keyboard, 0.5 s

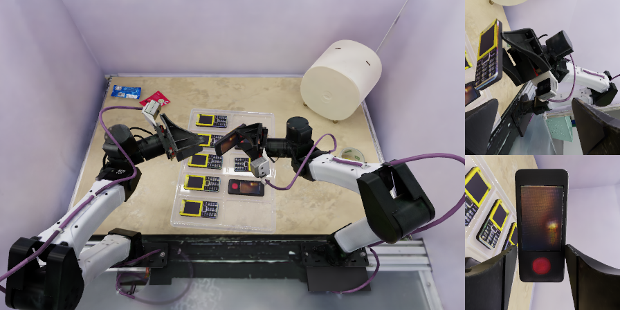R 26 677 428, -97 18 13, -14 -95 28, 55. L -90 594 364, 88 3 46, 18 -95 -27, 86. Camera 859, 0 88 48, 100 -1 0

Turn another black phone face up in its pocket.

R> a21 r30 s43 i28 q12 j11 x14 L> f1
